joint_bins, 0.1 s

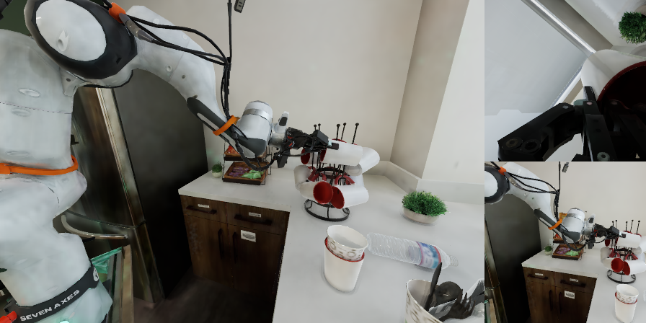R joints -19 19 12 -104 -110 134 86, 756 -234 337, 61 -76 -22, 54 60 -59, 6. Camera 194 -479 446, 56 79 -26, 81 -59 -5

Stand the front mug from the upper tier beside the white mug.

128 124 128 131 136 131 108 0
